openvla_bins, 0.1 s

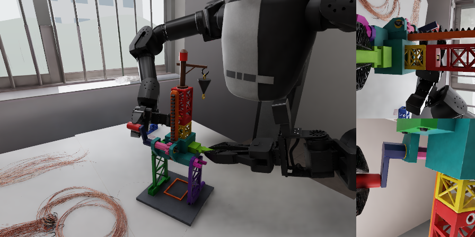R -123 23 588, 0 16 -99, 15 -98 -15, 21. L 88 93 579, -84 4 55, 51 -32 80, 18. Camera 479, 1 -93 -38

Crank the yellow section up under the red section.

128 128 128 128 128 128 16 127 128 128 128 128 128 7
